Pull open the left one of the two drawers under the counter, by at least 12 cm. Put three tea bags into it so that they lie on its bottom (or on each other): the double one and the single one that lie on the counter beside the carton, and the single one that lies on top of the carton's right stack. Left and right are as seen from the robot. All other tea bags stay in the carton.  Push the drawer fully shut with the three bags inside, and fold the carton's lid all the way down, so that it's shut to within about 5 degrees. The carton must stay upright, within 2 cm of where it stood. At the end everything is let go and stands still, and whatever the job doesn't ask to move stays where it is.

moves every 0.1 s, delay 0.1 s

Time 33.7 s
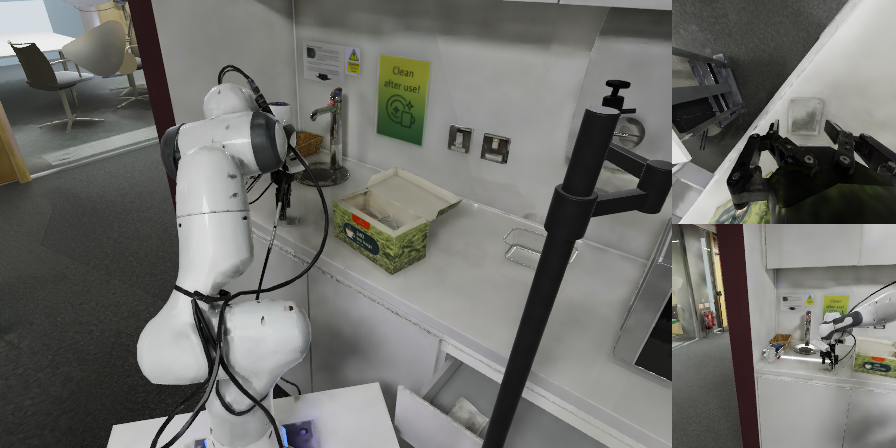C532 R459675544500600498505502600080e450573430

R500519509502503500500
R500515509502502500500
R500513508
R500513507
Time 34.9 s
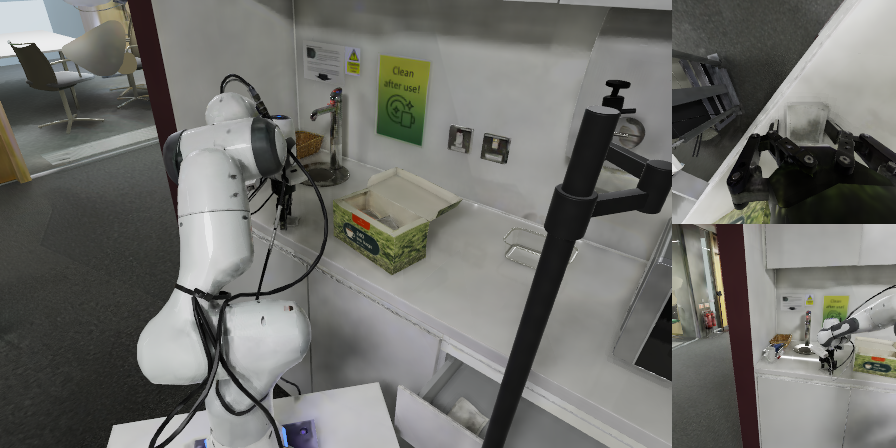C532 R459683545500600500507500600080e449576433

R500500503
hold
hold
hold
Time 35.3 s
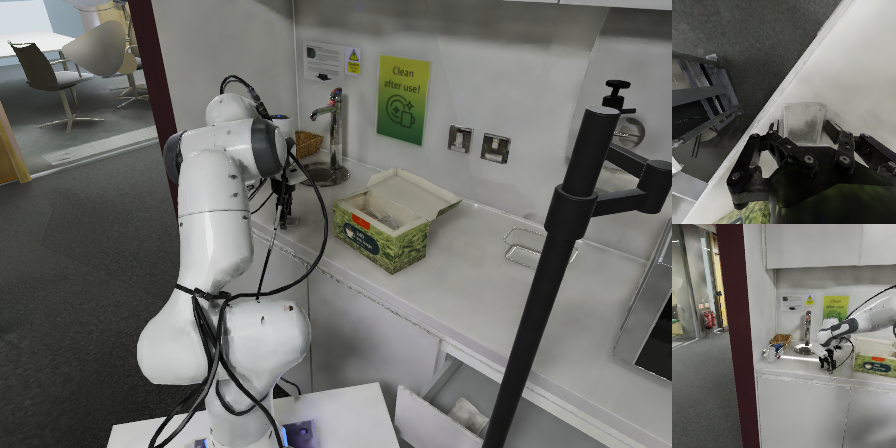C532 R459683546500600500507500600080e449577433

hold
hold
R501500499499500500460
R501500499499500500460
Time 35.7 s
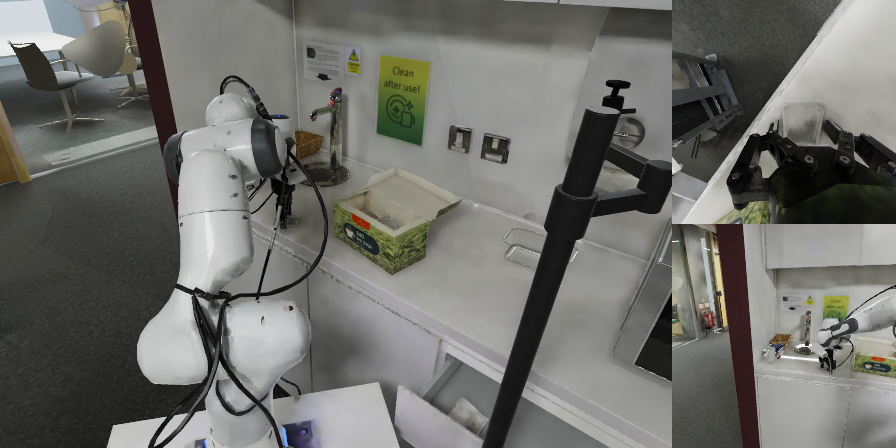C532 R459683546500600500507500600079e449577433

R501499498499500500460
R501502496499500500460
R501504496499500500460
R501505496499500500460
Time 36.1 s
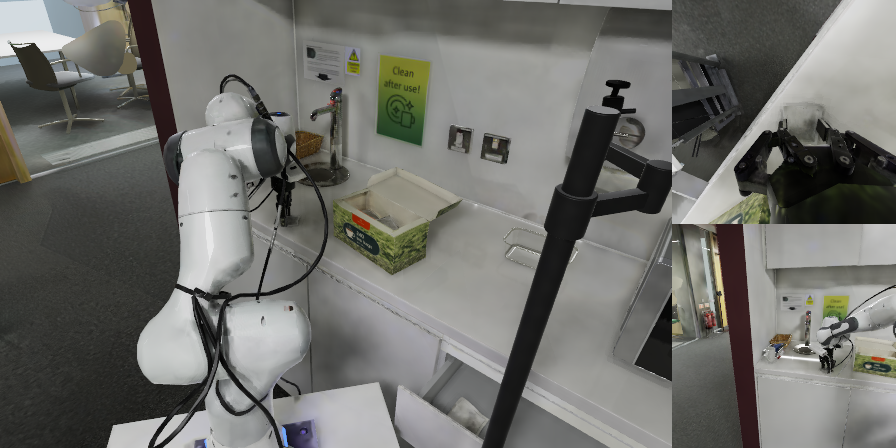C532 R459682547500600500507500600054e449577433

R501505496499500500460
R501505496499500500460
R501505496500500500460
R501505496
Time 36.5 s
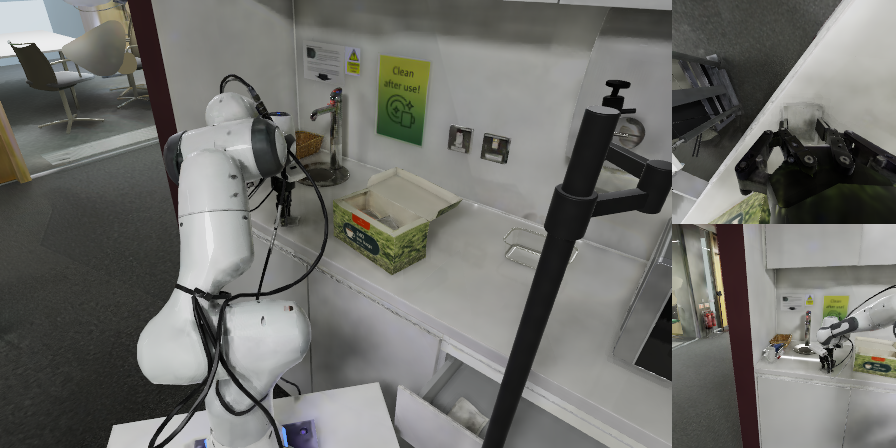C532 R459681547500600500507500600052e449576433

R501505496
R501505496
R501505496
R501505496
R502505496
R501505496
R501505496
R501505496
R501505496
R501505496
R501505496
R501493496
R501481496
R501459496
R501436496
R504419493
R507411490499499499490
R517417480499496498490
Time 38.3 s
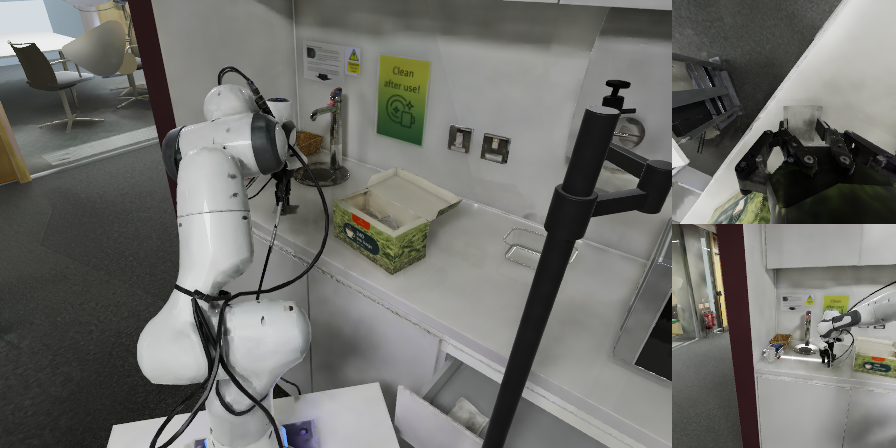C532 R458669547499600501507499600052e450573430

R525427473499493498490
R539441459499489498490
R550451447498485498490
R560462434498482498490
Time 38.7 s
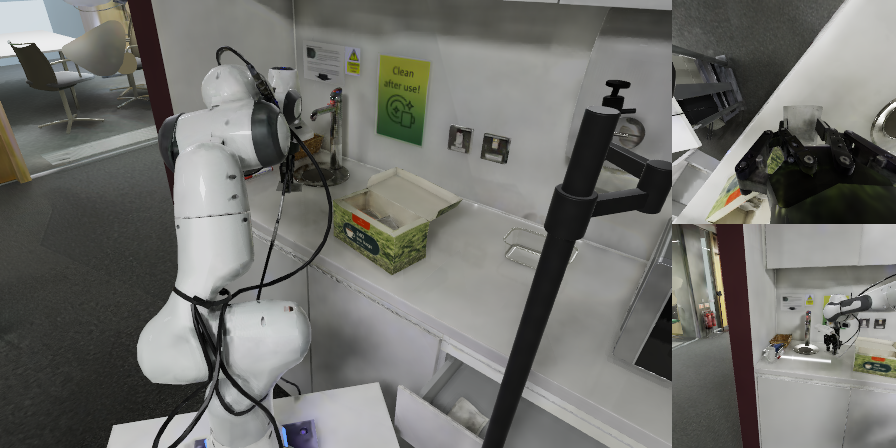C532 R465649542499600501503499600052e453565423

R563468425498480498490
R563474420499479499490
R562478417499479499490
R561483418500480499490
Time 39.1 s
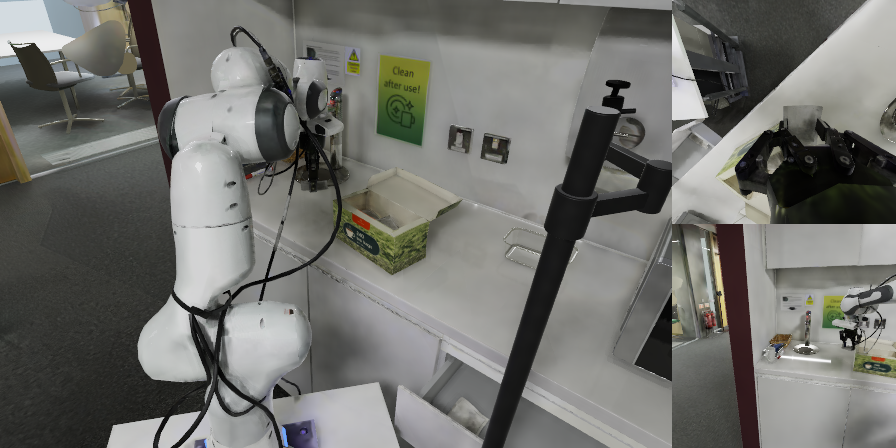C532 R485641526500600499487501599052e458557410

R560488420501480499490
R560492421502481499490
R560494423502481499490
R560495423502481499490
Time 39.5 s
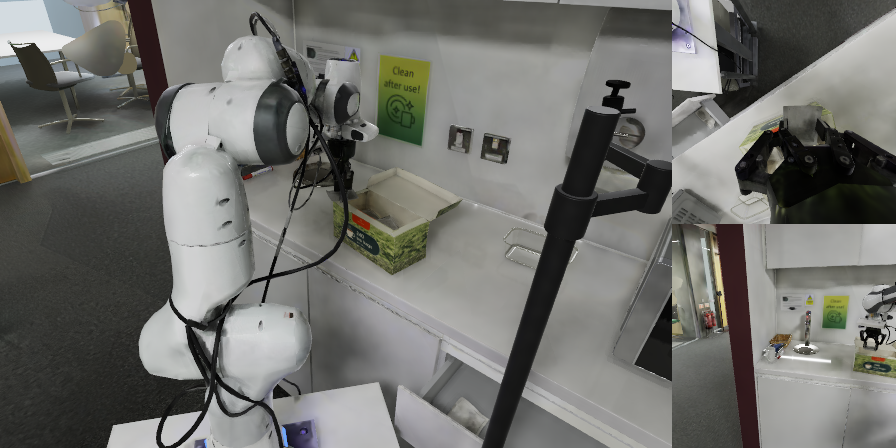C532 R504639505499600498472501596052e463550395

R559494425502481499490
R559494426502482499490
R559495427502482499490
R559497429502482499490
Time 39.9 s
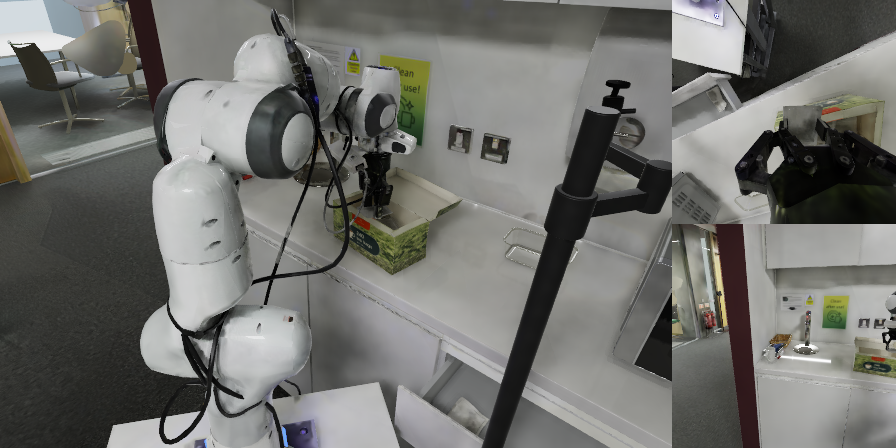C532 R524639484499600498458501591052e466547383

R559500430502482499490
R559504431502483499490
R559507432501483498490
R558512433501484498490
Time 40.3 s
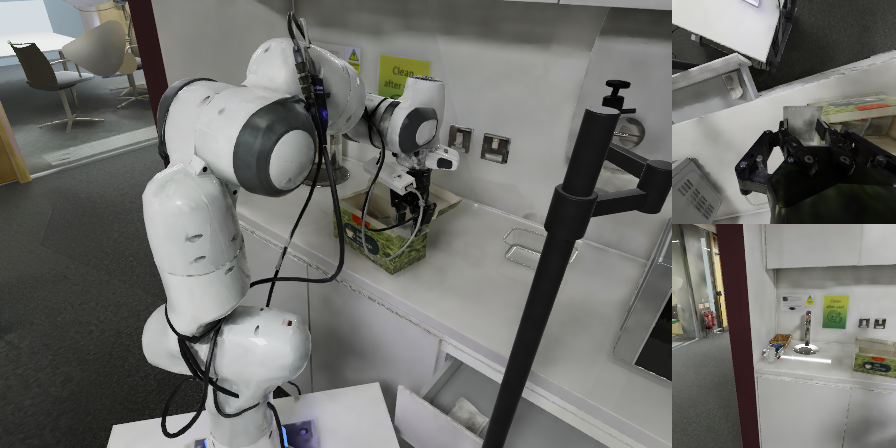C532 R543640463498600499447500585052e468547375

R556515433501485498490
R548519431501486498490
R541521429501487498490
R529524425500488498490
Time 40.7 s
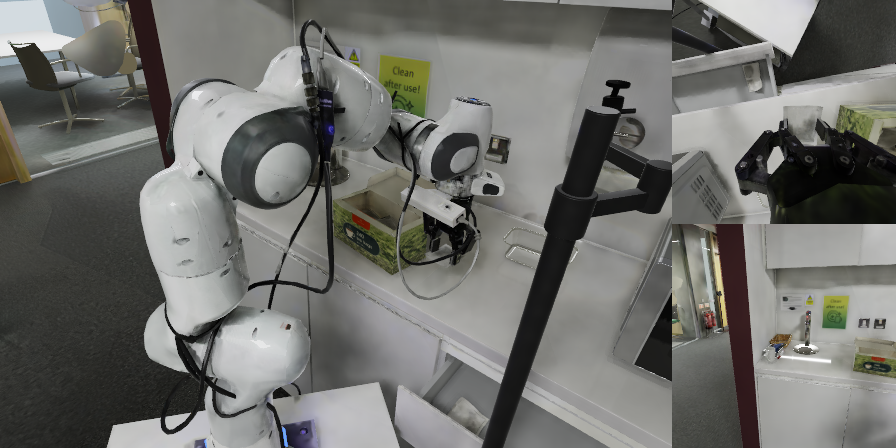C532 R560645443498600500438499578052e470547371

R519526422500488498490
R508527419501489498490
R499527417502489499490
R494530426503490499490
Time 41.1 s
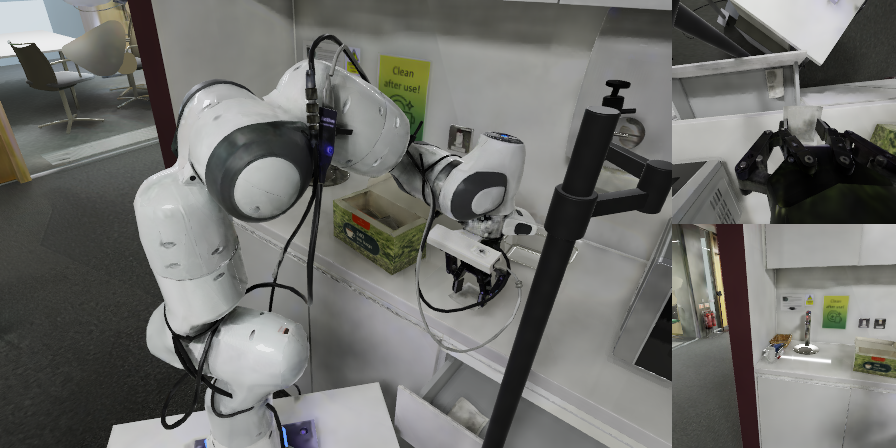C532 R568655419499600497433501574052e471547366

R492532436504490499490
R493538456504491498490
R494544471503492498490e503500500
R496552486502493498490e512500524
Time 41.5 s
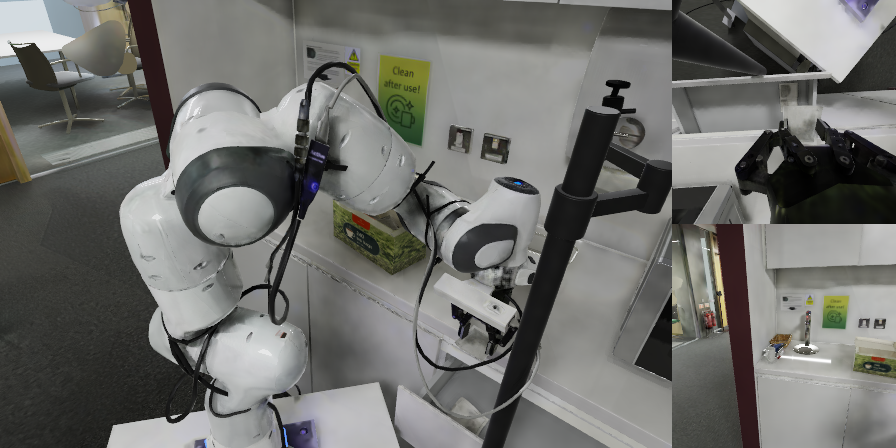C532 R567666399498600499430500571052e470547359

R498558493501495499490
R501564497499496499490
R504567497498496499490
R507568497496496498490
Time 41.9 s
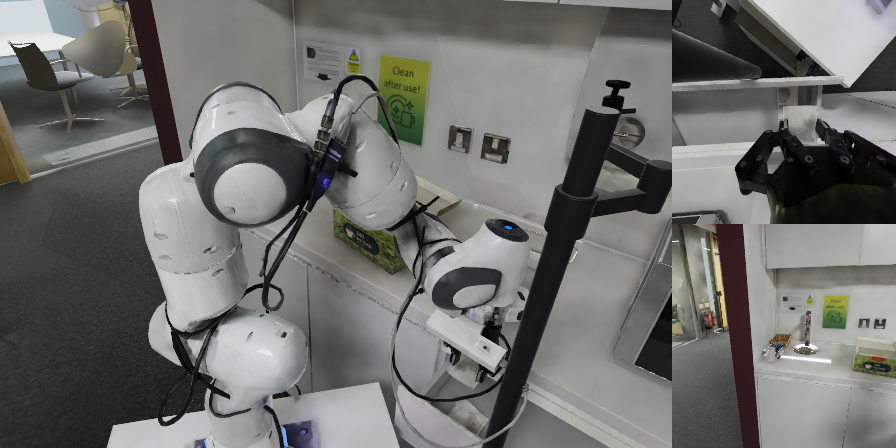C532 R564682398498600504429496570051e474548369

R509569494495495498490
R509569493494495498490
R509569493495495498490
R511563494496495499490
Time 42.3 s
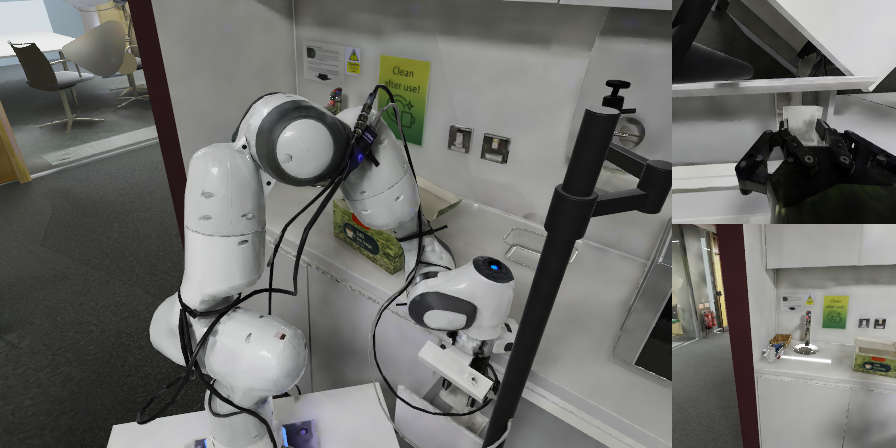C532 R563703398499600502429498570051e484554393

R512556497498496499490
R513542499499496499490
R514531502501496498490
R513515503501496498490
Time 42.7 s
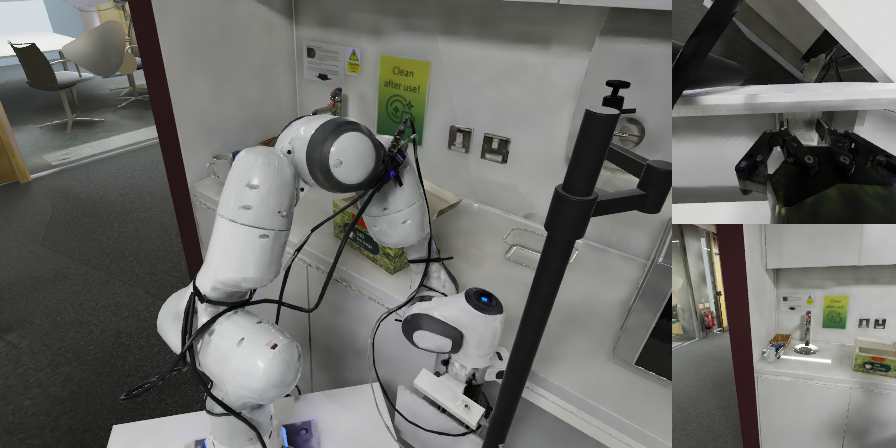C532 R563720396498600498428500570051e495565405

R513504504502496498490
R512497505502496498516
R511494506502496498516
R509494505502497498516
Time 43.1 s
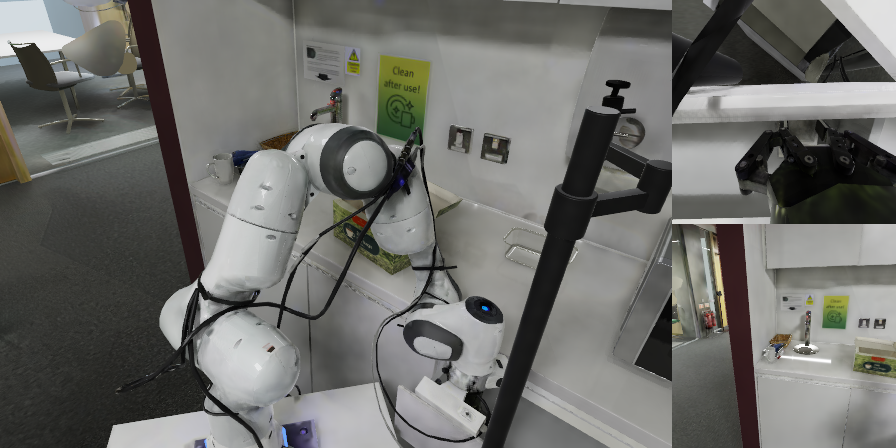C532 R564724395498600498428500569054e498568407

R508494505502497498511
R506495504502497498500
R504496503
R502496502
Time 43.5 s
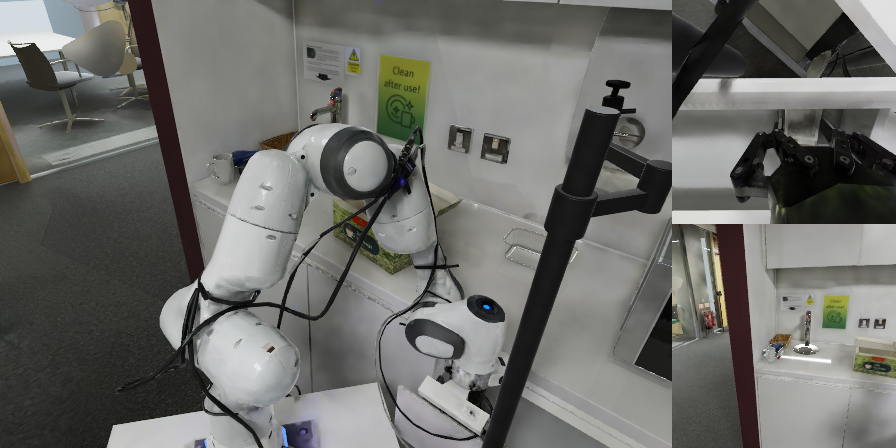C532 R566724396499600499426500568067e498568407

R500497501
R499497501
R498498501
R498499500
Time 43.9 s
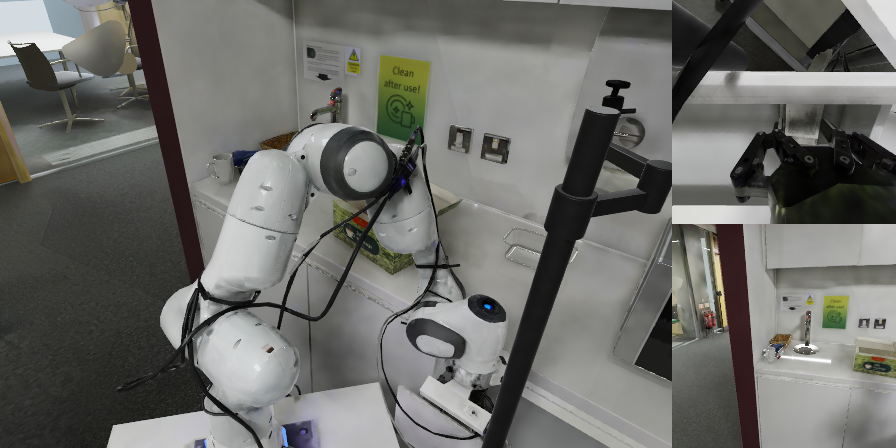C532 R566723397500600500426500567067e498568406

R497500500
R497500499
R497500499
R498500499
hold
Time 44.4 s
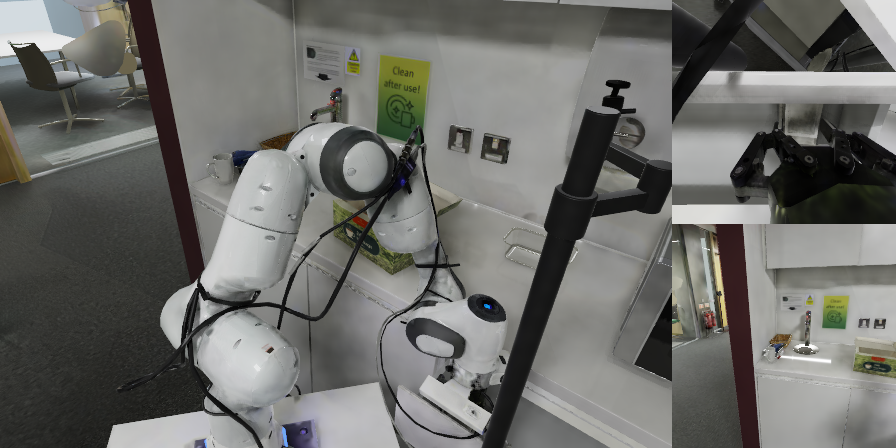C532 R566723397500600500426500567067e498567406

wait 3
R500488500
R500476500
R499452499
R497431501
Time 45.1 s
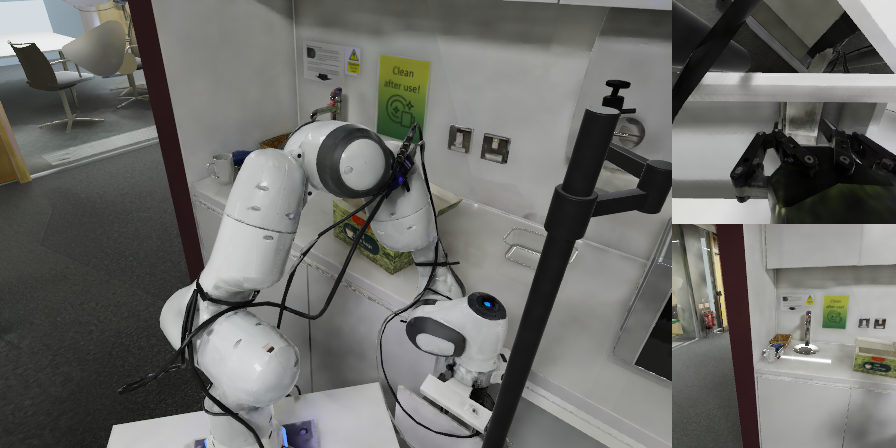C532 R567720396501600500425501566067e496565404

R493415504501502502500
R489406506502503503500
R485408508503503503500
R483432506504503503500
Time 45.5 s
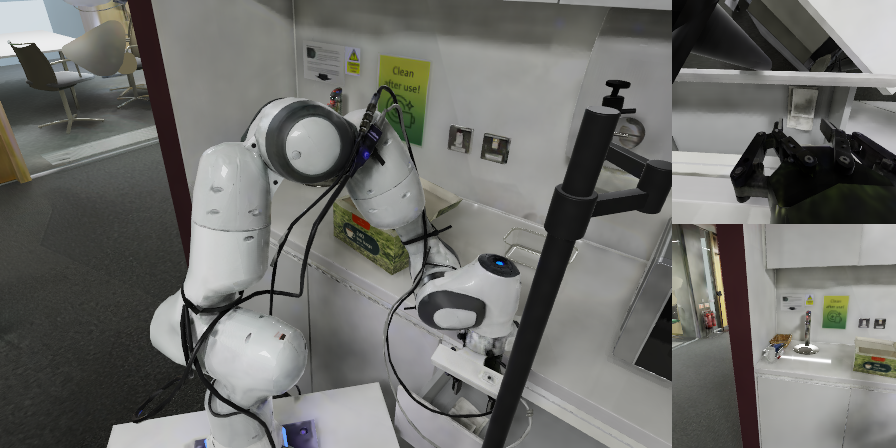C532 R570697395503600496424505565067e483554393

R483431506505503503500
R485428507504504503500
R490418510502504502500
R492418522502505500500
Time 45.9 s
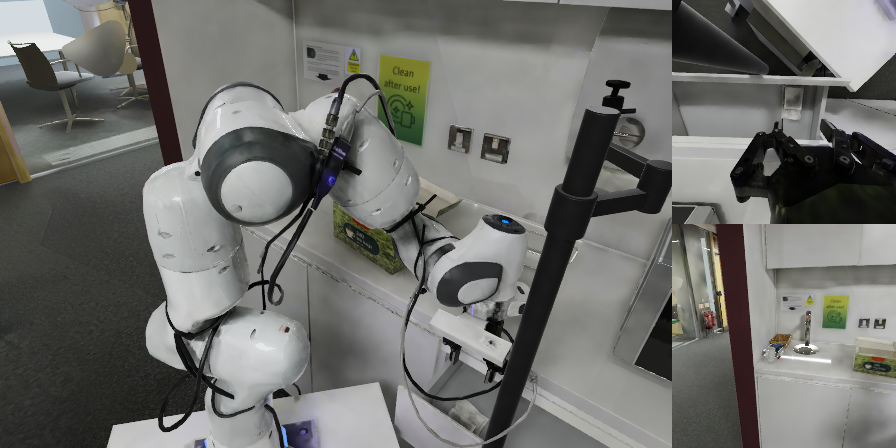C532 R566677398500600499424501565067e473548365

R492423530499506499500
R487439545497508499500
R484453556494509499500
R482465565493509500500
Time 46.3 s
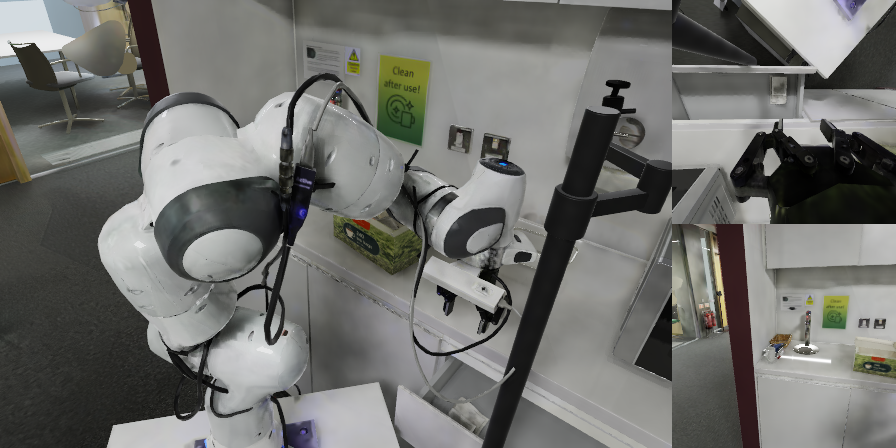C532 R561655411501600505426497567067e466549349

R481471573493510500500
R481473578493510501485
R483474579492511501485
R484475580492511501487
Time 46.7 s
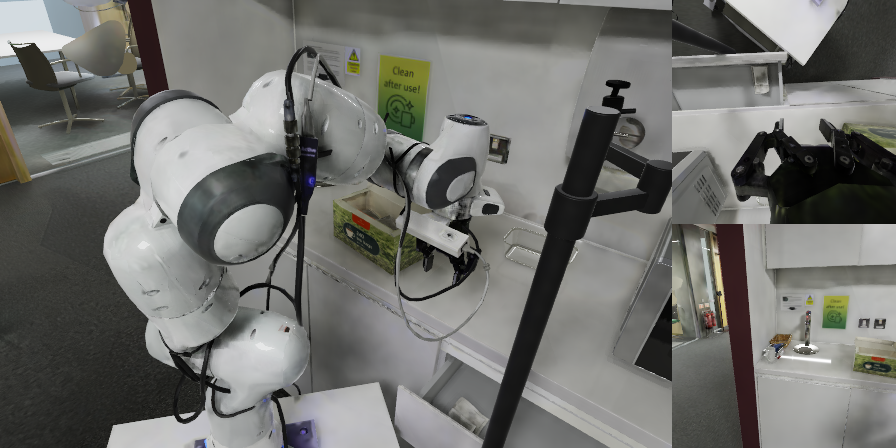C532 R553645434502600505430498571061e466548353

R485475581492511500500
R486477583492511500500
R487479584492511500500
R489488585492510500500
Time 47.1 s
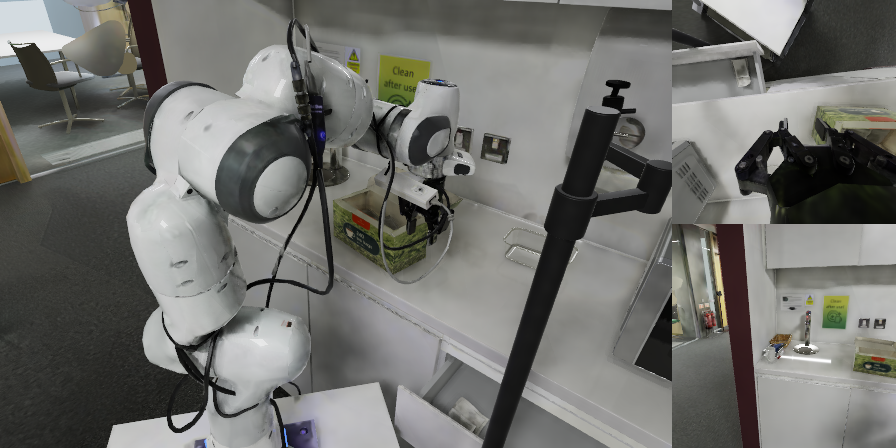C532 R546636458502600505435498576052e467547366

R492496585492509499500
R496510583492508499500
R499521581492507499500
R502528571492506499500
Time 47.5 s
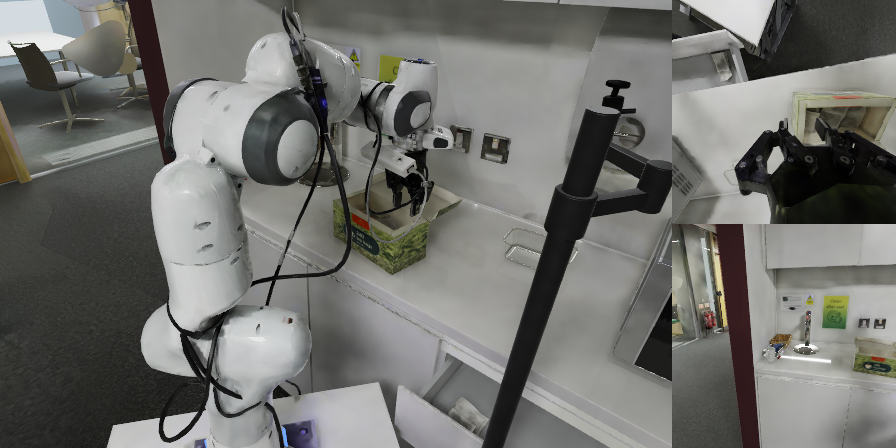C532 R540634482501600504438497579052e468548384

R504531562492505499500
R505526547492504499500
R505521536493504499500
R504513523494504499500
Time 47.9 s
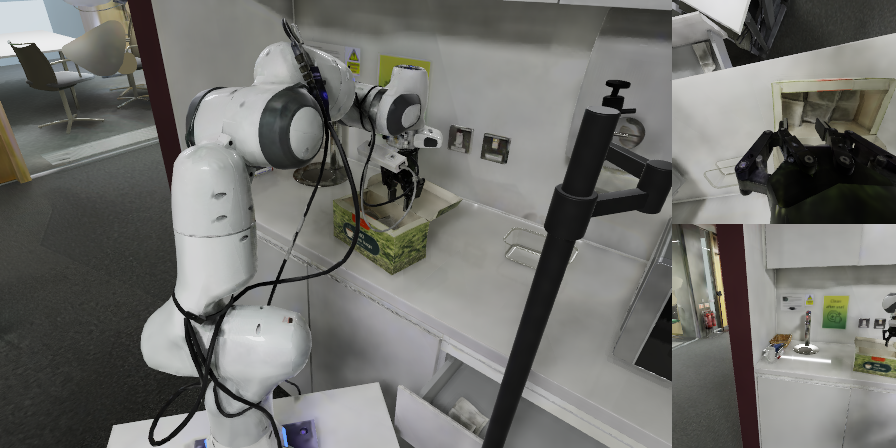C532 R540641499501600502440499580052e469553401

R503507513495504499500
R502504507495504500500
R501504504495503500500
R501505503495503500500
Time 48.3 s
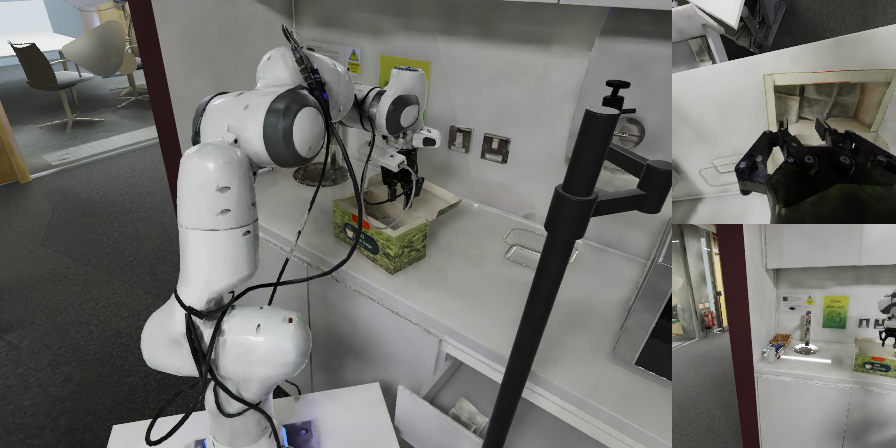C532 R541642503502600501440500580052e469556407

R501506502495503500500
R501506503496503500500
R502505503497502500500
R502503502
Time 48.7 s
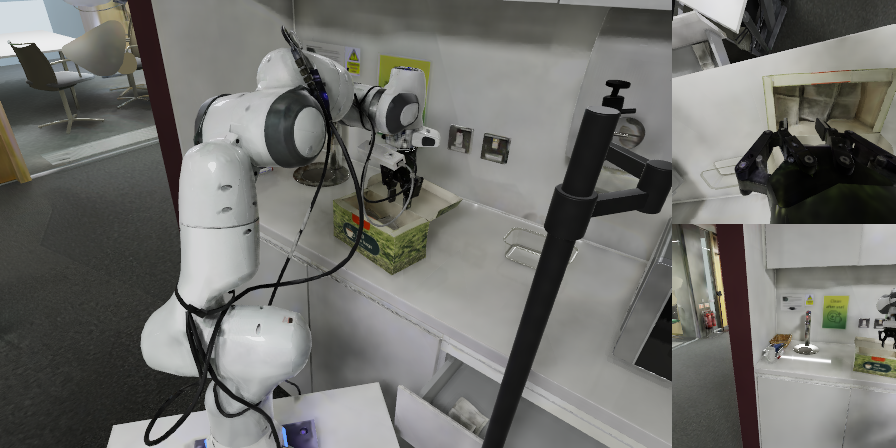C532 R541643503502600498441503581052e469557408

hold
R501498499
R500497498
R499498498
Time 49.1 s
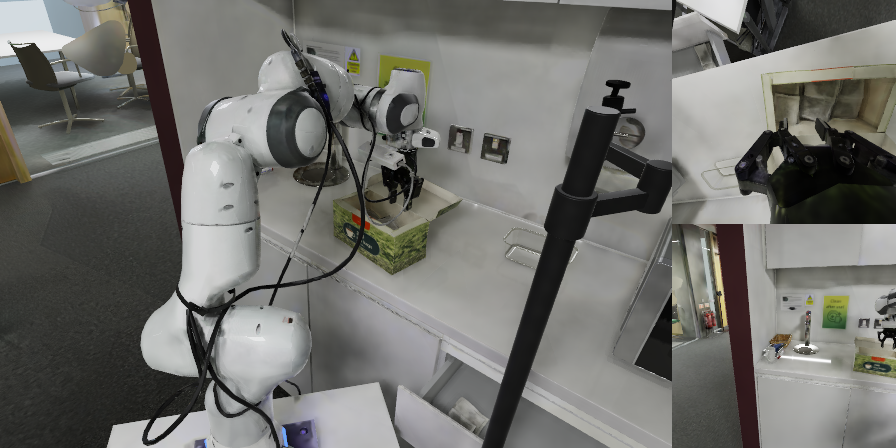C532 R541644504502600496442504581052e470558411

R498499498
R498499499
R498499499
R498499498
R498499498
R498499498
R498500498
R498501498
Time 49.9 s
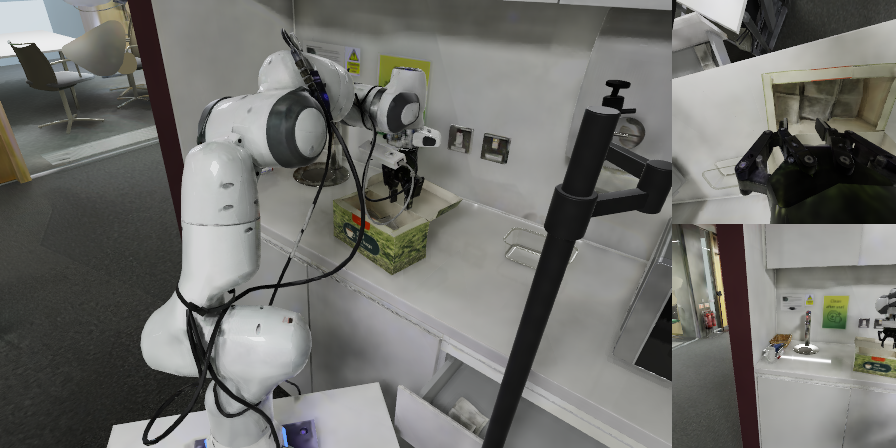C532 R542643504502600497442504582052e470558410

R498501498
R498502499
R498501499
hold
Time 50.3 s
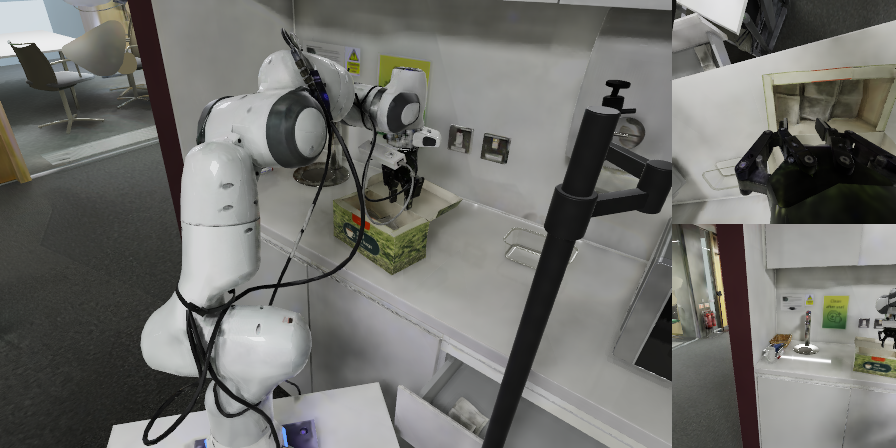C532 R541643503501600497442503582052e470558410

hold
hold
hold
hold
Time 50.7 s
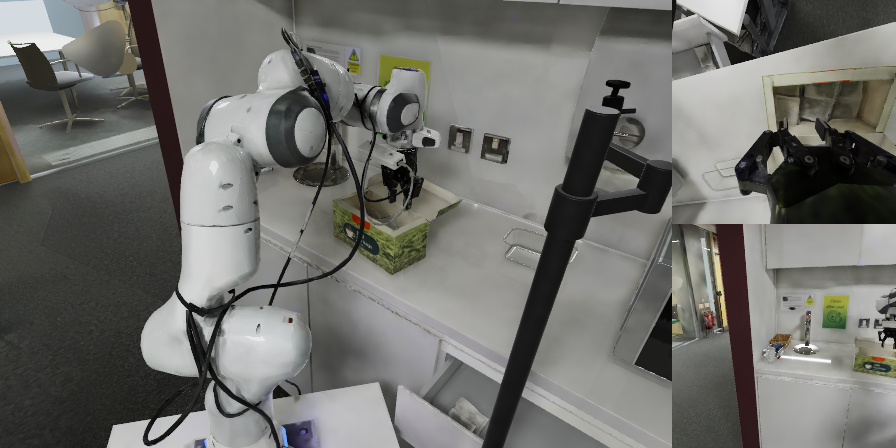C532 R541643503501600497442503582052e470557410

hold
R502501501
R502501501
R501513500
R500525499500499499500
R500536497500498499500
R500543496
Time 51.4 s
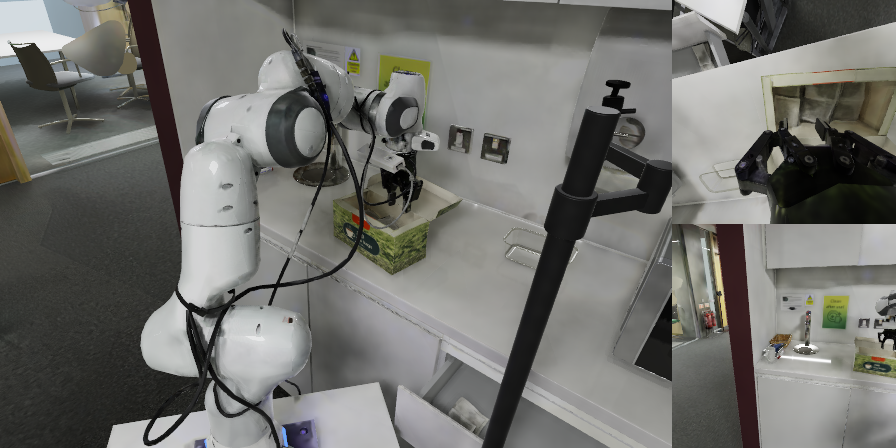C532 R541647503501600497441503581052e470557410

R503541495
R505537496
R505530499
R504524501
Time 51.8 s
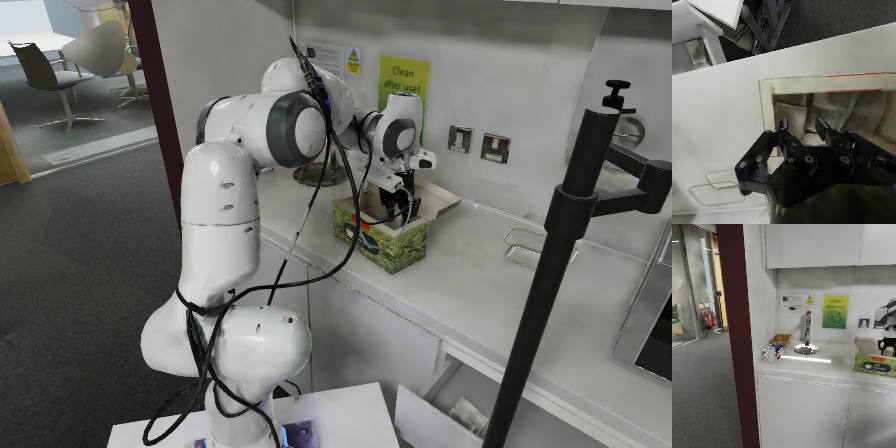C532 R540658501502600497440504580052e469558411

R504520503
R504519503
R504514503
R504510504
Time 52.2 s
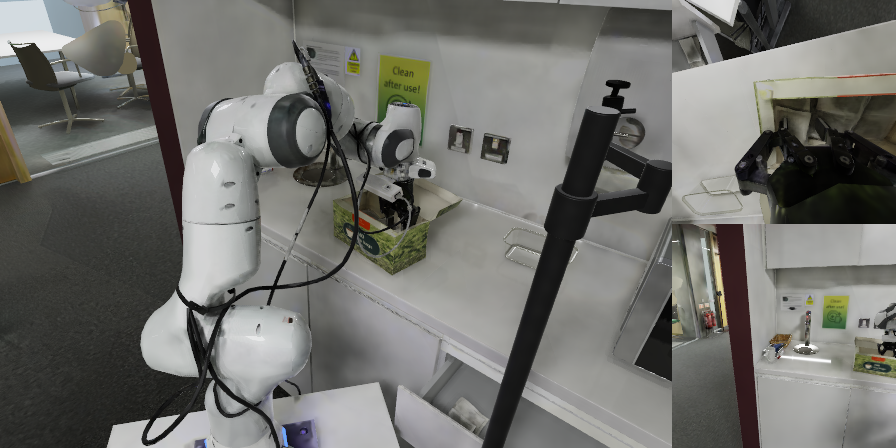C532 R540663500502600497440504580052e469559412

R501506507
R498506510
R494506513
R491506516
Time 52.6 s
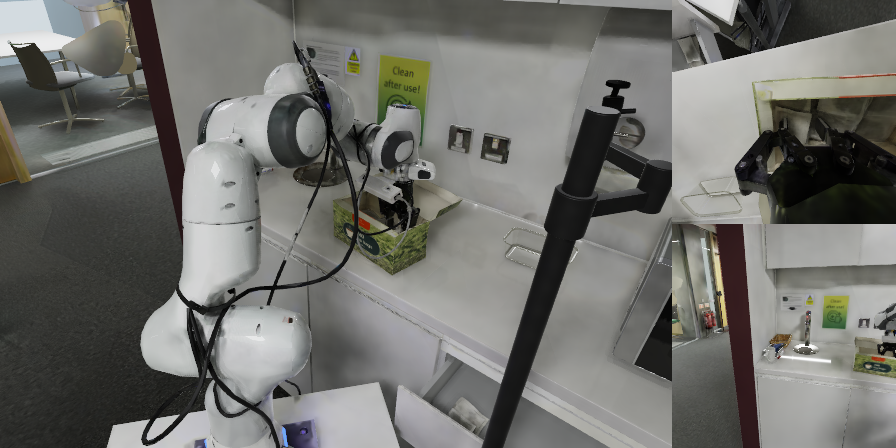C532 R540663500502600497440504580052e469559412

R489506518
R488506519
R489506518
R490506518
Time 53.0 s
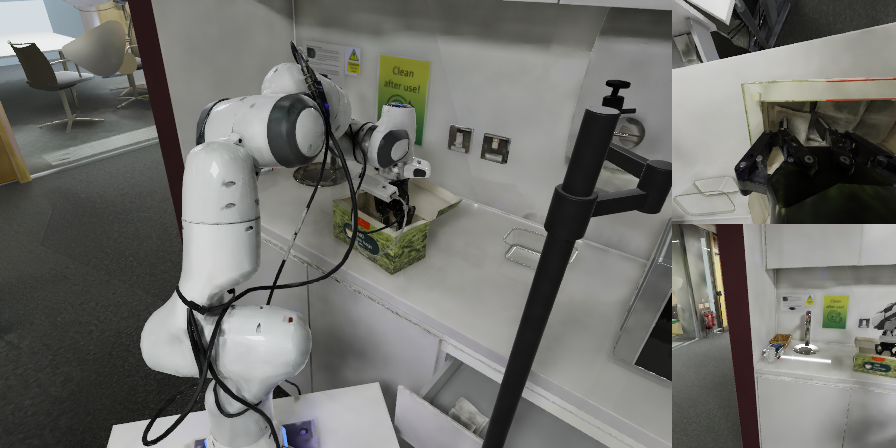C532 R537663503502600498438503578053e469559413

R493506515499503500500
R497506513499503500500
R499506511499503500500
R501506510499504500500
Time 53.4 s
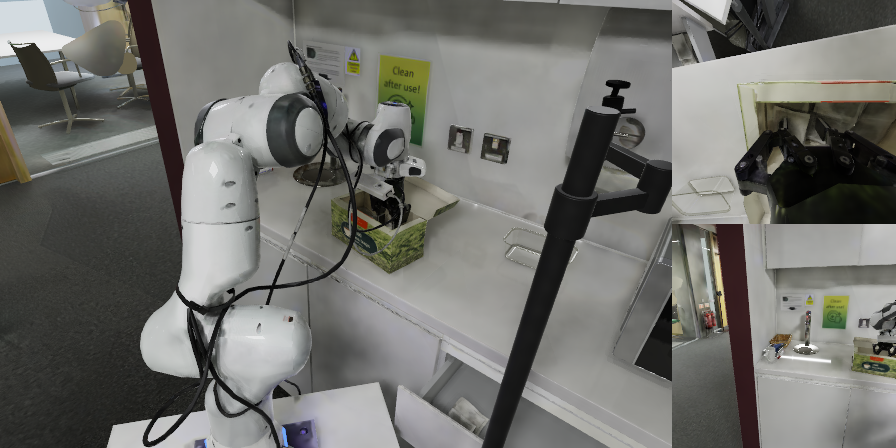C532 R535663505502600498437503578053e468559413

R501506509499504500500
R501506509499504500500
R501506508499503500500
R501506507
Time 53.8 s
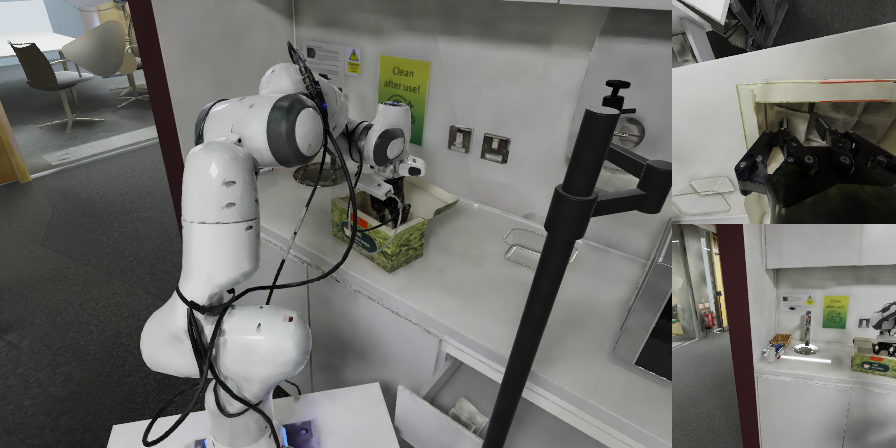C532 R535663505502600498438503579053e468559413

R501506507
R501506506
R501506505
R500506504
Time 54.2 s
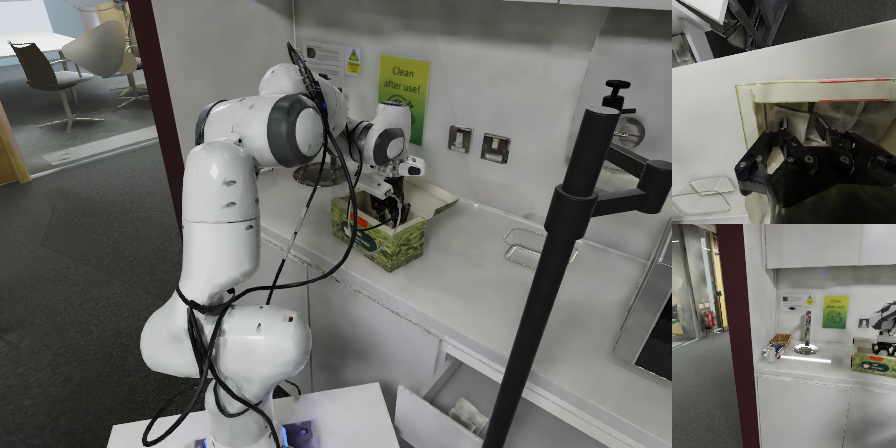C532 R535663506502600498439503579053e468560414

R500506504
R500506504
R500496501499501500518
R499487499499501500518
R502482495498501499515
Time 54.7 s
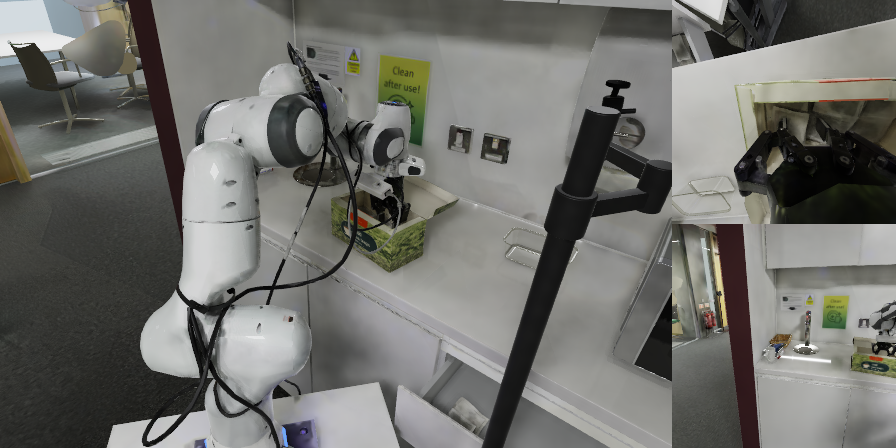C532 R535663506502600498439503579059e468560414

R506478489496502498507
R513484483494502496500
R519491478491501494500
R518499479492501494500
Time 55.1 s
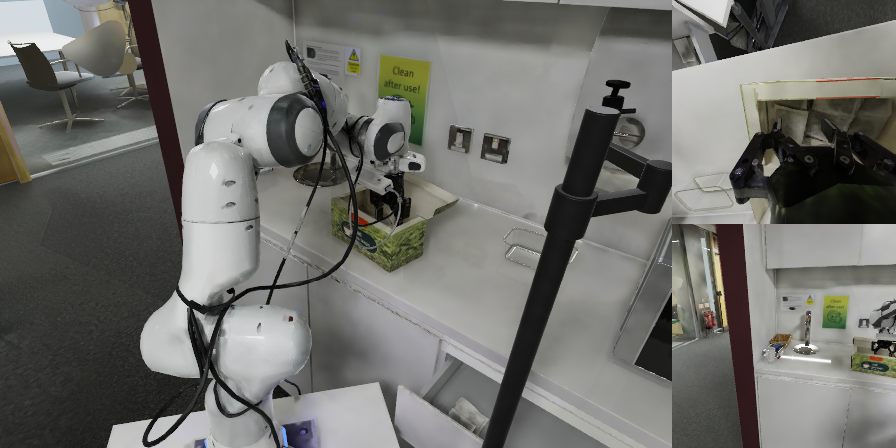C532 R536661505503600496439505579070e468560414

R514505483494501495500
R511510487495501496500
R509513488496501497500
R509510489497501497500
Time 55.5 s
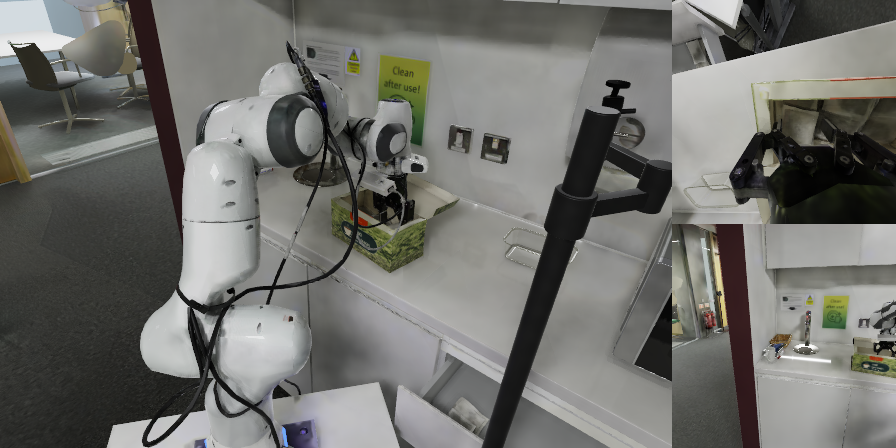C532 R538662503505600492439509579071e468560414

R509505491498501497500
R509500492499501497500
R508498493499501497500
R508497494499501497500
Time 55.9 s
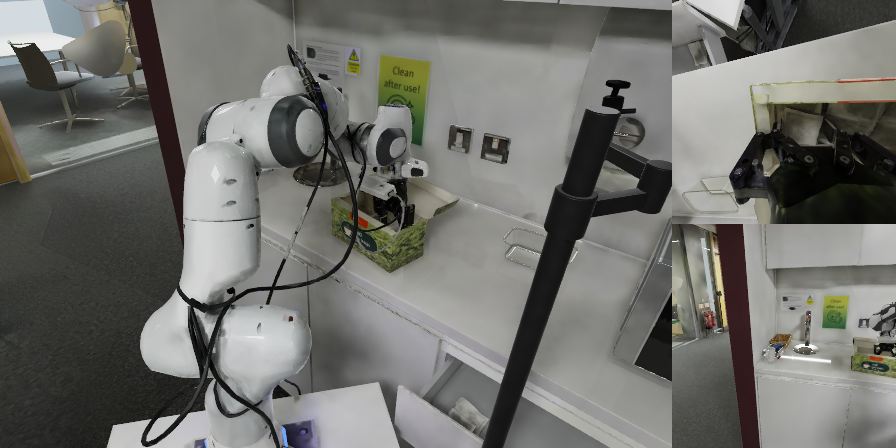C532 R538665502505599490440511579071e468561415

R508497494499501497500
R507498494499500497500
R505498495
R502499497
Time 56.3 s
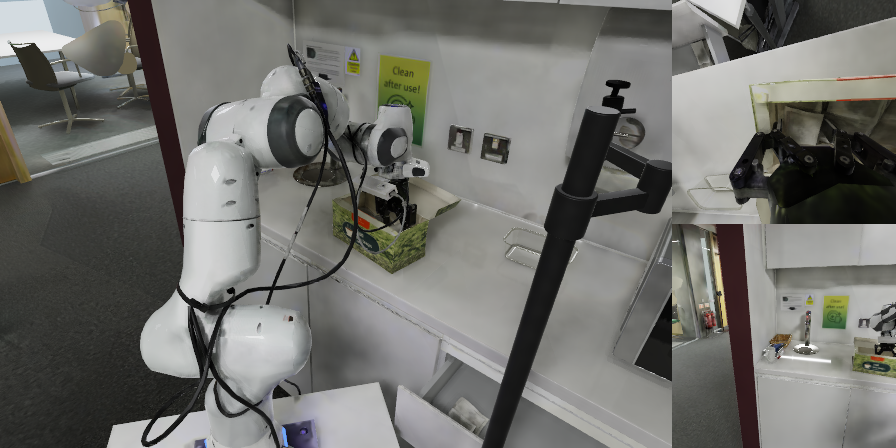C532 R540665501507599490440513579071e468561415

R499498498
R498498499
R498498499
R498498499
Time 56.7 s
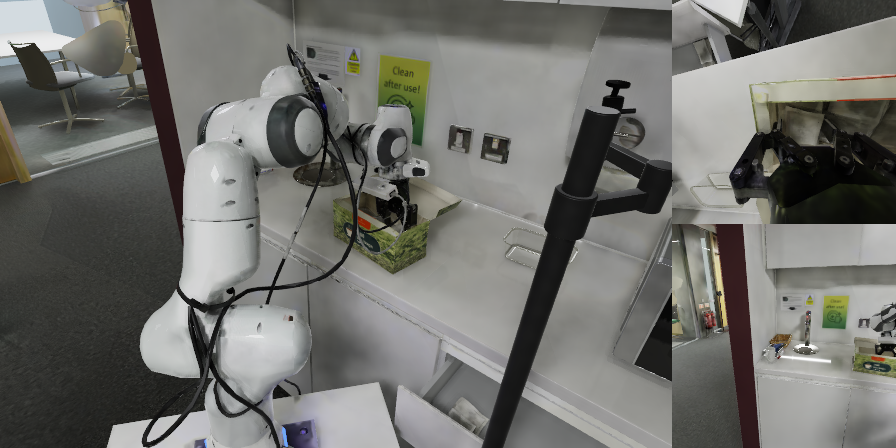C532 R540665500508599489440514579071e468561415

R499499499
hold
hold
hold
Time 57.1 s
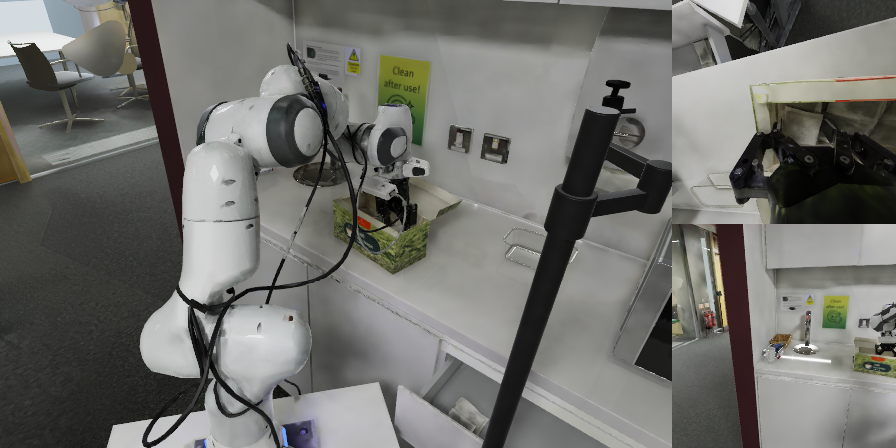C532 R540664500508599489440513579071e468560415

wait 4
R500504500
R500507500
R500511501
R500513501
